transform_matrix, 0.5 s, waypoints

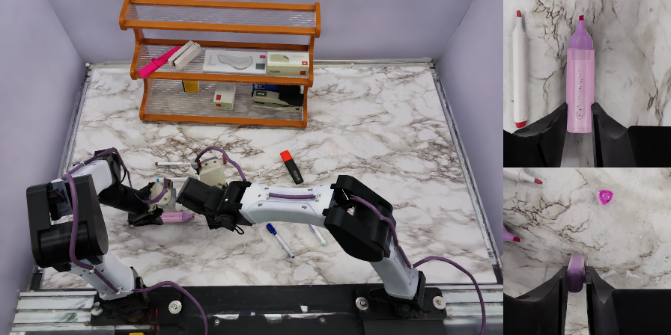R 223 121 41, 53 20 -82, 35 -94 0, 18. L 225 270 23, 1 -67 -74, -100 -2 1, 25. Camera -159 46 962, 49 -1 -87, -2 -100 0
right matrix: 0.772 0.353 0.529 0.223 0.291 -0.935 0.201 0.121 0.566 -0.001 -0.825 0.041; gripper: 0.018
left matrix: 0.022 -1.000 0.012 0.225 -0.738 -0.025 -0.674 0.270 0.674 0.006 -0.738 0.023; gripper: 0.025

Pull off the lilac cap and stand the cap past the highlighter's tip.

right matrix: 0.774 0.350 0.528 0.223 0.287 -0.937 0.200 0.121 0.564 -0.003 -0.825 0.043; gripper: 0.000
left matrix: 0.013 -1.000 0.005 0.225 -0.738 -0.013 -0.675 0.269 0.675 0.005 -0.738 0.023; gripper: 0.000
